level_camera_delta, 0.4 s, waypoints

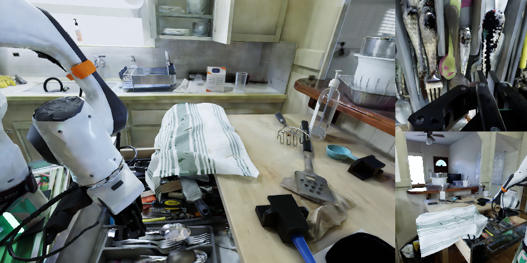R -124 439 314, 23 97 11, -7 -9 99, 10. Camera 370, 2 45 89, 100 -4 0

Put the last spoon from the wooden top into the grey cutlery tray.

R522564475490499495490
